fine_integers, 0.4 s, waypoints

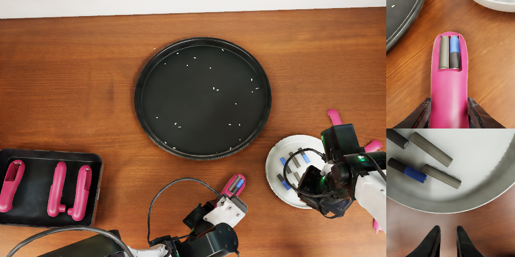R 198 -190 71, -1 21 -98, -51 -84 -18, 15. L 190 0 34, 69 -36 -63, -62 -75 -24, 31. Camera 29 37 925, 37 3 -93, 0 -100 -3
19786,-18978,7102,-28324,7790,985,1458,19021,34,3357,25535,-10819,13179,3069

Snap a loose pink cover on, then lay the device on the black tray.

17281,-32487,7869,-31025,5007,-1387,2671,19208,203,3445,25626,-10649,13398,1802
